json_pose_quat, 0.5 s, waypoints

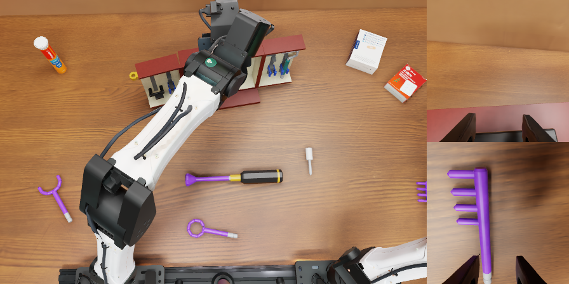R 156 -520 55, -11 -3 -99, -11 -99 4, 31. L 491 9 253, 78 6 -62, 8 -100 0, 36. Camera 31 36 919, 32 -1 -95, -3 -100 0
{"right": {"position": [0.156, -0.520, 0.055], "rotation": [0.017, 0.997, -0.056, -0.054], "gripper": 0.031}, "left": {"position": [0.491, 0.009, 0.253], "rotation": [0.015, -0.899, -0.034, -0.436], "gripper": 0.036}}

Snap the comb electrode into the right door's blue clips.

{"right": {"position": [0.143, -0.507, 0.015], "rotation": [-0.002, 0.996, -0.056, -0.069], "gripper": 0.033}, "left": {"position": [0.491, 0.008, 0.252], "rotation": [0.014, -0.898, -0.033, -0.438], "gripper": 0.035}}
